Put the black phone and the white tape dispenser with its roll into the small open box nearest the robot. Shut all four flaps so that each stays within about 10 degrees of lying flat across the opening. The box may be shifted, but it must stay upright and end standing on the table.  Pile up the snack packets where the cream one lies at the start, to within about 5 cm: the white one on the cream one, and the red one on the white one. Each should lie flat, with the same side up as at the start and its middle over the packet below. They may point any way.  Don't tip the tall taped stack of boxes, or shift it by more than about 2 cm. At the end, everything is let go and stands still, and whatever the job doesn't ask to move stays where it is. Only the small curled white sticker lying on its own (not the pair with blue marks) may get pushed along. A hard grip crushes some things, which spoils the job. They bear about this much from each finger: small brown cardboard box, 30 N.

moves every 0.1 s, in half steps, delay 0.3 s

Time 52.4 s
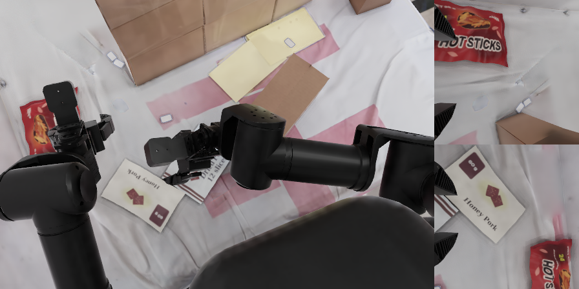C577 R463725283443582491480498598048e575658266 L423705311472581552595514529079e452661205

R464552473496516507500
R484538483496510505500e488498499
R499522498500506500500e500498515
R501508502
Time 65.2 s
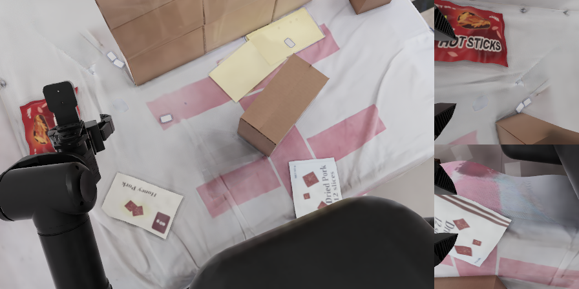C577 R573738252464572559455431556047e631635252 L423705311472581552595514529079e452661205

R518526501524514524500
R506516508516510517500
R507512506510506507500
R503506503505504504500
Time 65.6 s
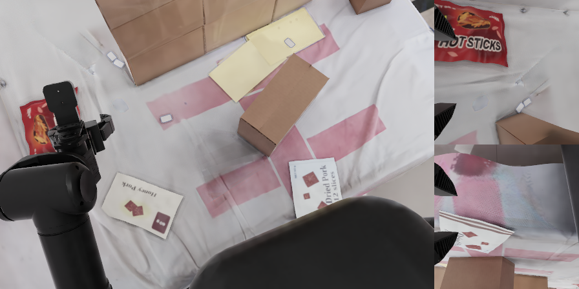C577 R576742248455547576475412540046e628640238 L423705311472581552595514529079e452661205

Re498500485
Re503496488
hold
hold
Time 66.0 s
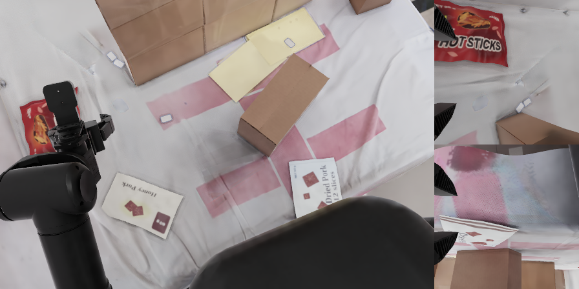C577 R577744249455542579479409536046e624643233 L423705311472581552595514529079e452661205

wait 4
R494500507
R492502514
R483502531
R480502542
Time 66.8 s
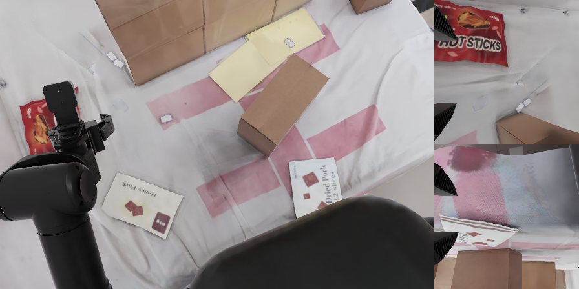C577 R577744249456543579479410537046e625643233 L423705311472581552595514529079e452661205

R477502545
R477502543e500500506
R482500534e501498502
R492500523
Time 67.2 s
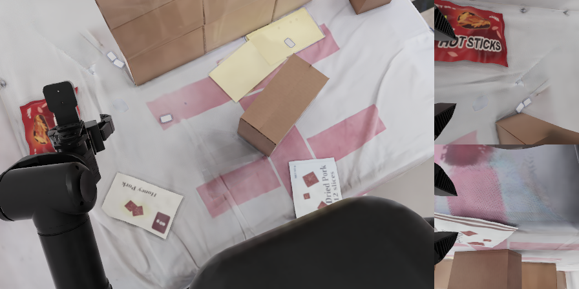C577 R573745255456543579479410537046e624643235 L423705311472581552595514529079e452661205

R495496509500500500477
R498492508500500500477
R499484504500500500467
R499478504500500500478
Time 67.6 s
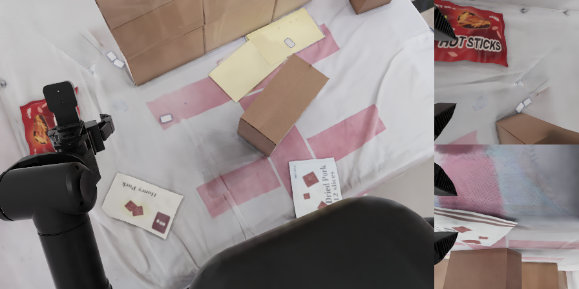C577 R570745259455542579480409537041e625643236 L423705311472581552595514529079e452661205

R498470508500500500481
R497466512501500498488
R492460521501500498490
R488454528498500499492
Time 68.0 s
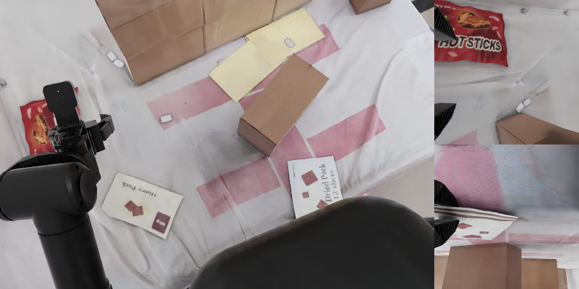C577 R570741261455542579480409537011e627641238 L423705311472581552595514529079e452661205

R492470521498500499494
R496488507500500500495
hold
hold
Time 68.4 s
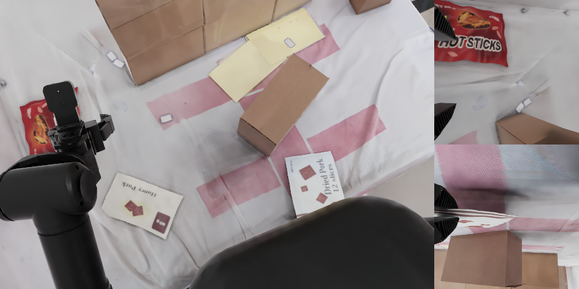C577 R568733265455542579479409537005e630637241 L423705311472581552595514529079e452661205

hold
R500492500501494504496
R498486499502486509496
R488472499502468513496
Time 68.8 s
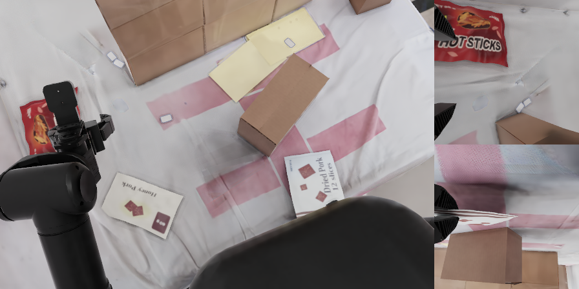C577 R568733265455542579479409537005e631636242 L423705311472581552595514529079e452661205

R478460498505454518497
R458458501507448521497
R440462500507446521497
R416468501506448516497
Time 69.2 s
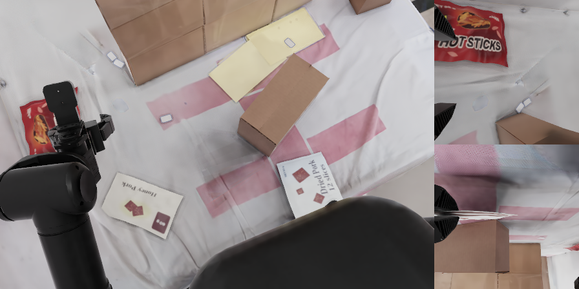C577 R565727264436536568481407531004e633632248 L423705311472581552595514529079e452661205

R401472503506450514497
R382474506507454512497
R375480508508458509497
R365482507506464508497
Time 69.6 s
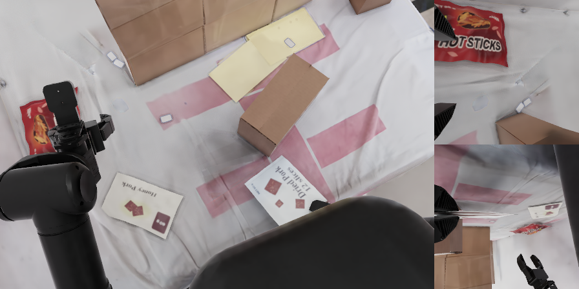C577 R548721263411524538483404521004e633630259 L423705311472581552595514529079e452661205

R360486508505468505497
R360490508505472504497e450544521
R362492511506474502497e443548519
R362496517506478500497
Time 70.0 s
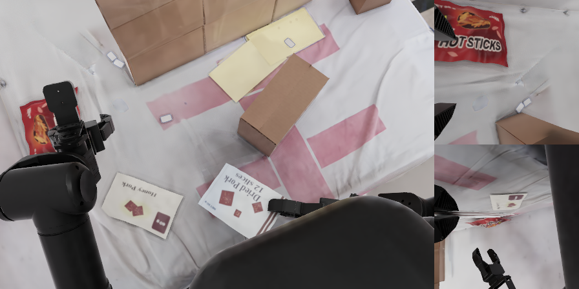C577 R522719263403520513482402513004e626635266 L423705311472581552595514529079e452661205

R359498520507482498497
R358504518505486495497
R360510516505486495497
R379518517506492493497
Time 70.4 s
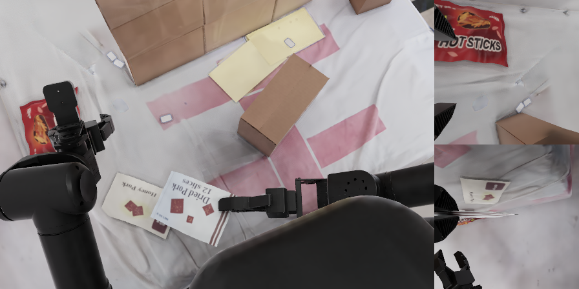C577 R493719265402522497478403506004e612644270 L423705311472581552595514529079e452661205

R397528518509500492497
R437530509508504494497
R471528506505506495497
R495520503504504495497
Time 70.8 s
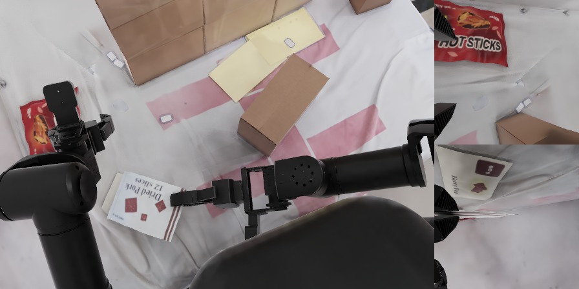C577 R468723267404527493473404501004e596652273 L423705311472581552595514529079e452661205

R499506498
hold
hold
hold
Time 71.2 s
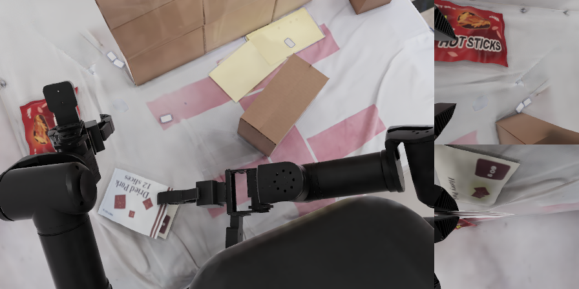C577 R465727269405530497470405499004e589655272 L423705311472581552595514529079e452661205

R499512498
R499524498
R501530498
R502526499
R501516498
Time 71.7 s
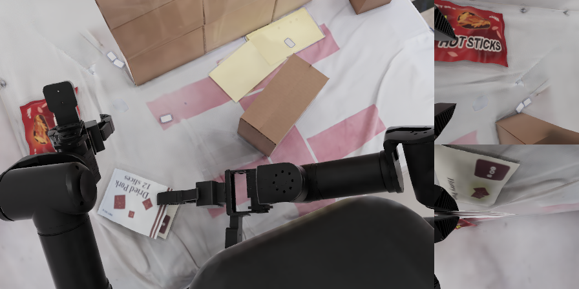C577 R464729268404529497471404499004e588655271 L423705311472581552595514529079e452661205

R501506498
R501506498499498496514
R500508500501498490509
R504510501502500480518
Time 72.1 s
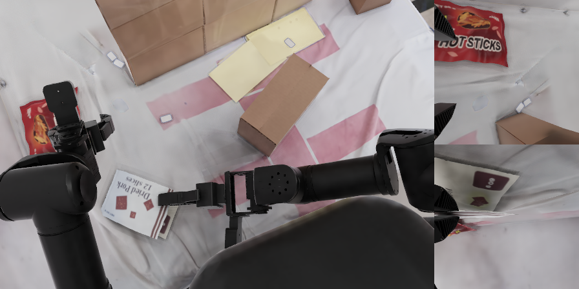C577 R464732268404529497471404499004e586656271 L423705311472581552595514529079e452661205

R506510502501500473513
R510510501500500471515
R512512501501500467510
R518514501501500469506
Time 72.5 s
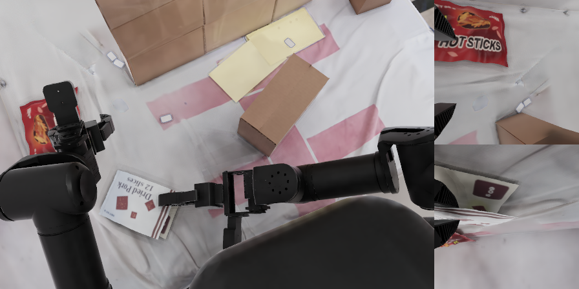C577 R465735268410543496457410498020e587655272 L423705311472581552595514529079e452661205

R522510502502500471500
R532506505501500484500
R533496501
R542488506
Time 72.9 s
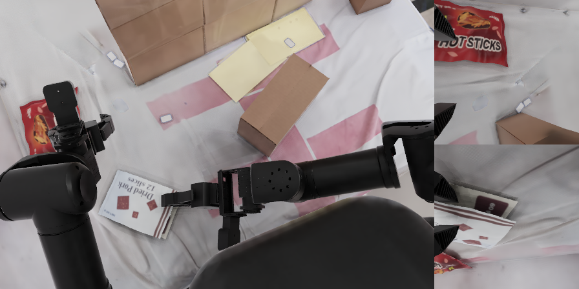C577 R470739268423564497436423498029e590653274 L423705311472581552595514529079e452661205

R542476506
R541454516
R541434524
R529440521
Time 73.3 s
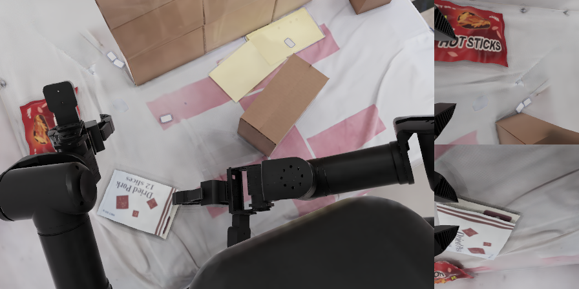C577 R477736269424565497435424498029e596650276 L423705311472581552595514529079e452661205

R518456516
R509478507
R503492505
hold
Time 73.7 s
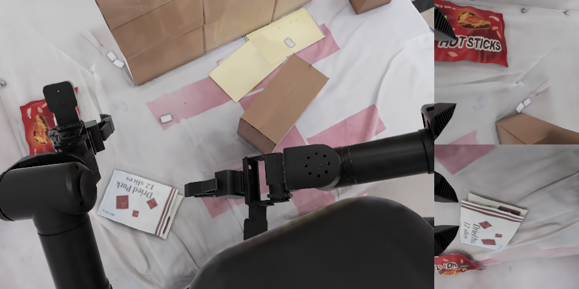C577 R484725273424565497435424498029e605645279 L423705311472581552595514529079e452661205

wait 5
L493502502e500500500
L479510507501496498500e498498506
L460520516501494496500e496496513
L438528520501492496500e495494524
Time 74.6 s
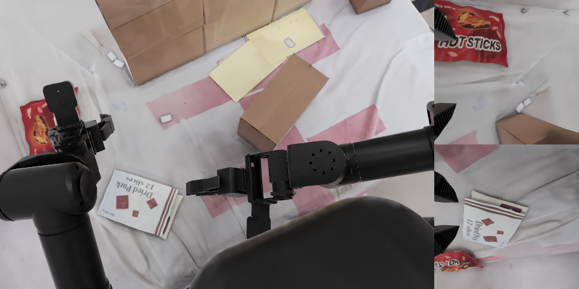C577 R484724273424564497436424498029e606644279 L423706311472581552595514529079e452661206

L425534522501492496500e494490529
L421540521499492496500e492488535
L421546515497496495500e491486539
L426548512498500493500e490484541
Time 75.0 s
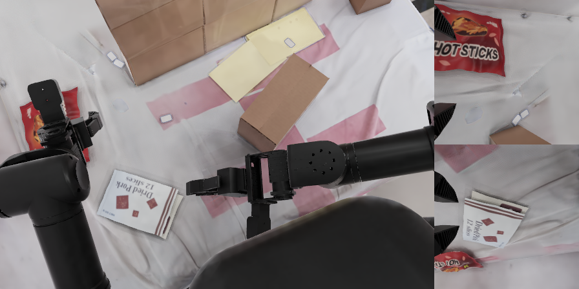C577 R484724273424564497436424498029e606644279 L412711315472581552594511533079e451660210

L438552505494504492500e490482541
L454552499491508493500e492480541
L472550496490512491500e493480540
L488548490489514488500e492482535
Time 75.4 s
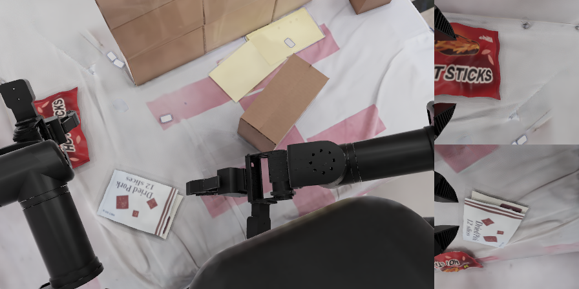C577 R484724273424564497436424498029e606644279 L397721317476583550594508533079e449657217

L499542487489514488500e493482531
L508536488488514490500e495484526
L511526491492512491500e496488520
L507514496495508495500e499492512
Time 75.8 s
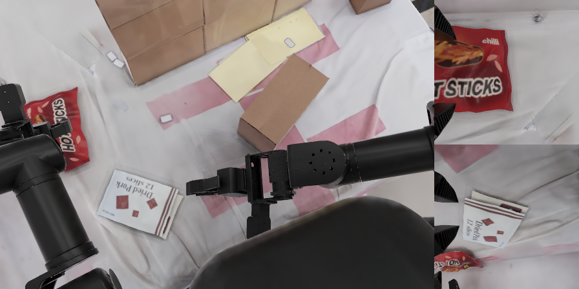C577 R484724273424564497436424498029e606644279 L394731315486588545597504522079e448653224

L502506499e498496506
hold
hold
hold
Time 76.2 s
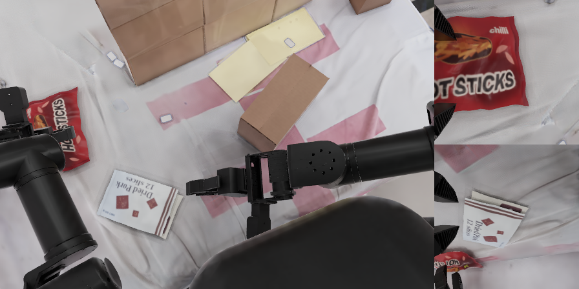C577 R484724273424564497436424498029e606644279 L395735314492591541599501517079e447652227

hold
L500510500
L500522500
L501528498
L501528498
L504528495e479496494
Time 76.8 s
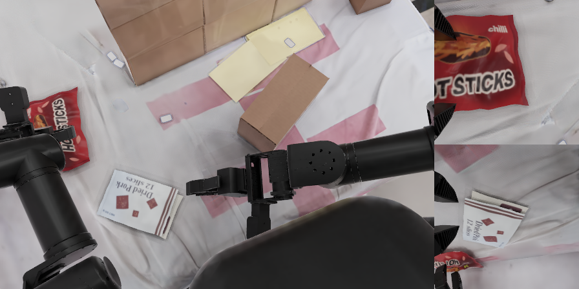C577 R484724273424564497436424498029e606644279 L395737314492591542599501516079e446651228

L504526493e477496492
L502524486
L502524484
L505520481
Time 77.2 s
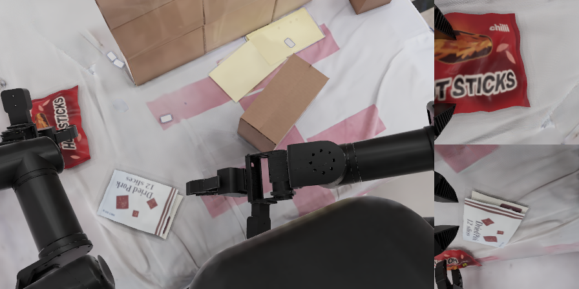C577 R484724273424564497436424498029e606644279 L395739316492590544599500516080e444650228

L506516479
L512514480492494498507
L518514482490490497500
L528516489489482495500e504498507
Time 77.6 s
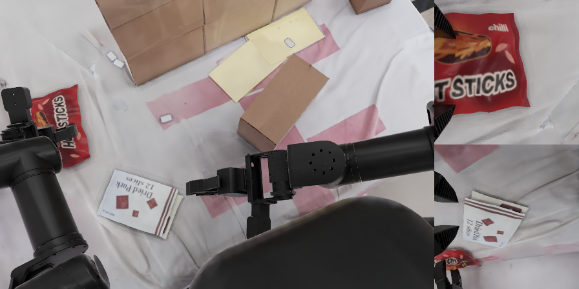C577 R484724273424564497436424498029e606644279 L394739317492589544599501516082e443649229

L537518494489478495500e506492516
L538518492487480496500
L543520494487478494500
L549520497492476491500
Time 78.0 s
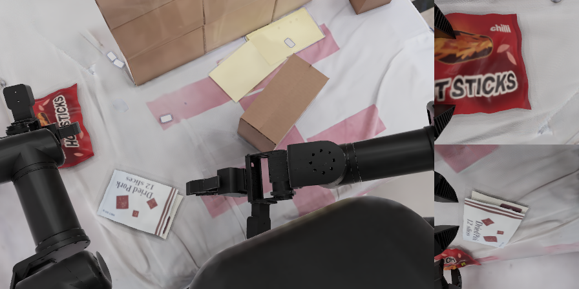C577 R484724273424564497436424498029e606644279 L397740317487591538596502528082e445648231

L551520496494476492500
L550518491493476494500
L550518491493478494500
L550520491495480495500
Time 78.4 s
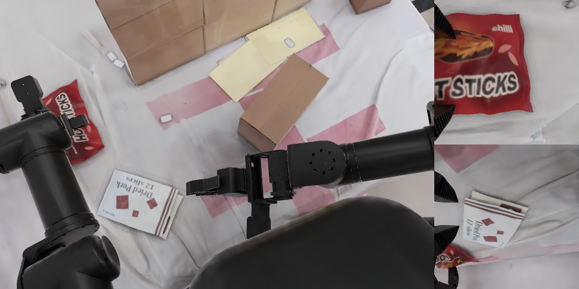C577 R484724273424564497436424498029e606644279 L402740319482593533590502544082e448646236

L548520493495478496500
L548520493497478497500
L548520493497478497500
L546520490498478499500
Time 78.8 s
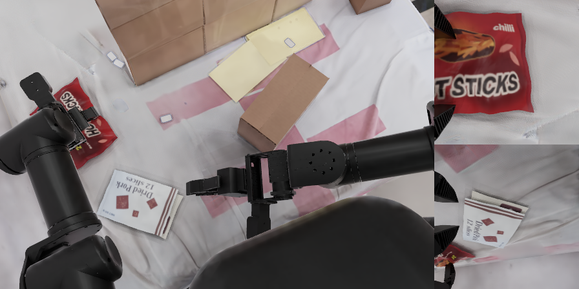C577 R484724273424564497436424498029e606644279 L409740321478593528580501560082e449647235

L544518490499480502500
L544520490503482505500
L542522491503484505500
L535522487501492502500
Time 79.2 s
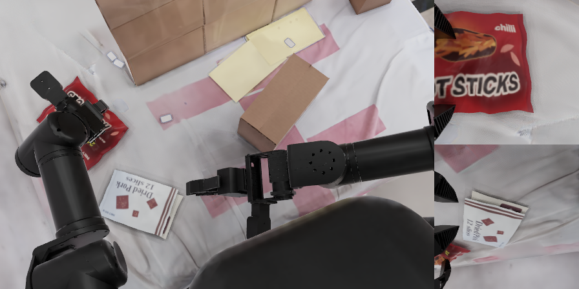C577 R484724273424564497436424498029e606644279 L415740322472593525568501573082e451649233

L531522486499494502500
L531522486499492502500
L533522487499492502500
L531522486499494502500
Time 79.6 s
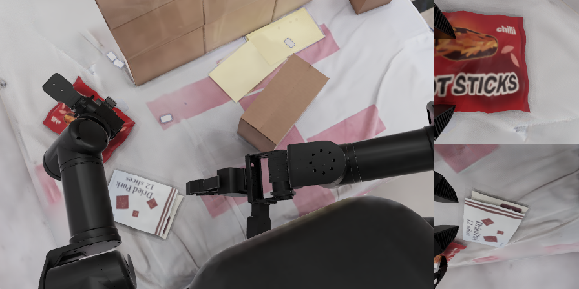C577 R484724273424564497436424498029e606644279 L418740323465590526560500580082e453652231

L531522486499494502500
L532522484500492500500
L526522482
L519522483495502496500
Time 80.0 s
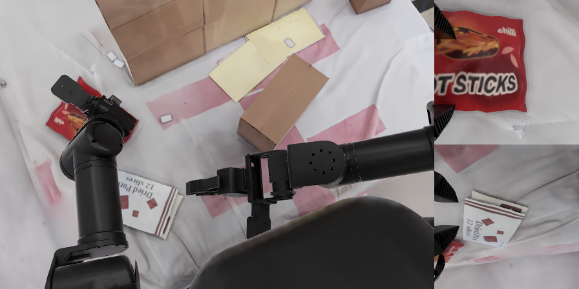C577 R484724273424564497436424498029e606644279 L421739324459587527555500584082e455653230

L519522483495502496500
L518522482495502496500
L518520482495502496500
L516520482495502496500
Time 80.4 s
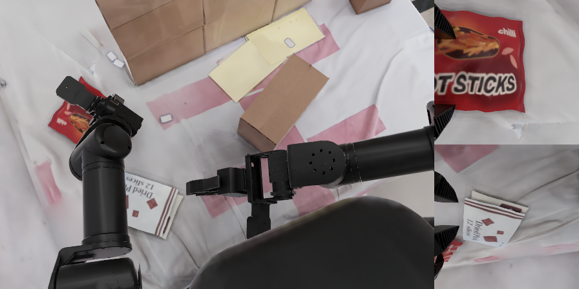C577 R484724273424564497436424498029e606644279 L422739324458587527553499585082e456653229

L515522484495502496500
L515522484495502496500
L515522484495502496500
L515520484495502496500
L515518484495502496500
L515518484
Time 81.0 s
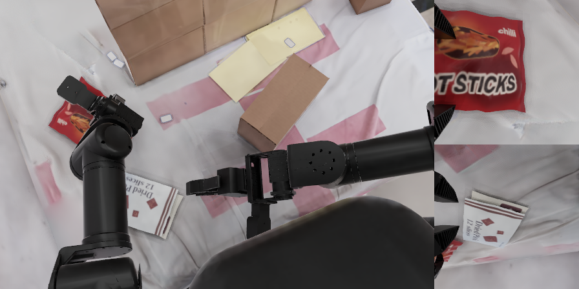C577 R484724273424564497436424498029e606644279 L422739324458587526553500585082e456653229

L510496488497502497504
L504472493
L495456496499500498490
L489448503500500500466e468500487
L489462501500500500460e463496490
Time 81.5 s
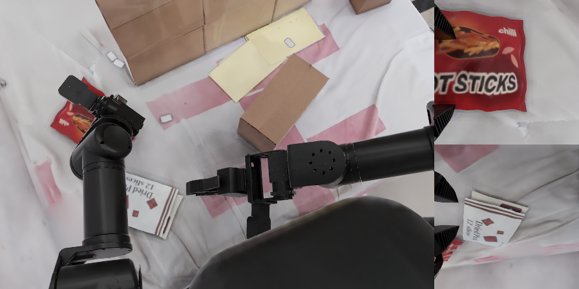C577 R484724273424564497436424498029e606644279 L424738323460588525554501584079e455653228

L485470502501502504460
L493484502501500502472
L498496499500500500485
L499502498498500499493
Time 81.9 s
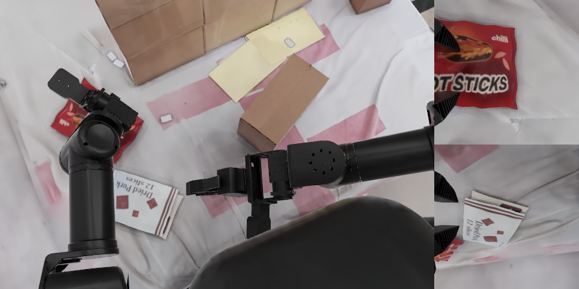C577 R484724273424564497436424498029e606644279 L422729323460588525554500584039e451653226

hold
hold
hold
hold
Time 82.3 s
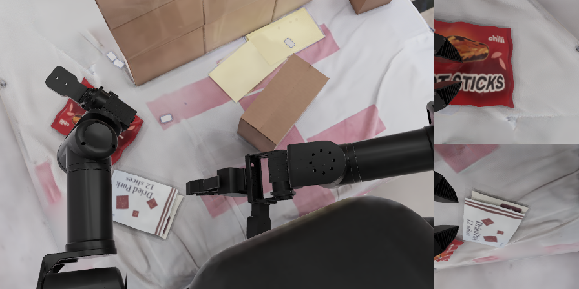C577 R484724273424564497436424498029e606644279 L422729324460588525554500584025e450653226

L498500501502502501500e500500500
L488498511505504504500e500500500
L477494521509508507500e499498502
L469492529510512507500e497498503
L464488538512514508500e496496505
L459488540514518510500e498496508
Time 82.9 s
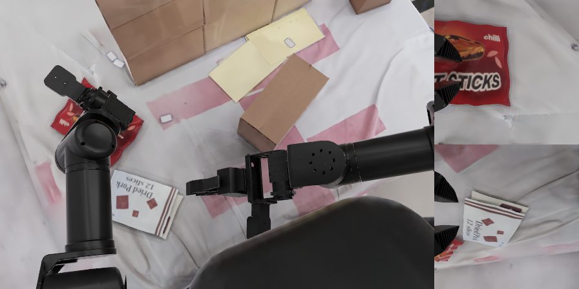C577 R484724273424564497436424498029e606644279 L419728326459586529556499583025e450653226

L460488538513522512500e498496506
L460494530510524509500e496496505
L463496527508524509500e496496507
L465500519504524507500e496494507
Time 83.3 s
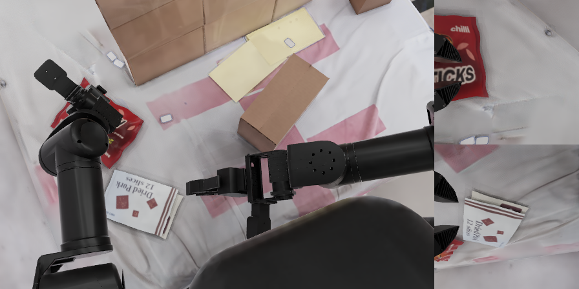C577 R484724273424564497436424498029e606644279 L411726334457579543567496574025e449652227

L472506511501526504500e496496505
L475510501499524502500e496496505
L479512494498520501500e497496503
L484516489494518500500e498496506
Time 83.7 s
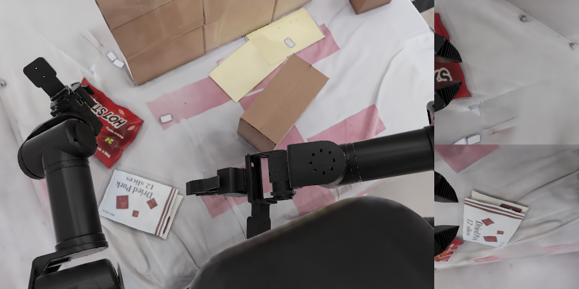C577 R484724273424564497436424498029e606644279 L404726338462576554581498559025e449652228

L489516488494516498500e498496506
L491512487495512496500e499496504
L493512488495510496500e499498502
L498506493498506499500e499498502
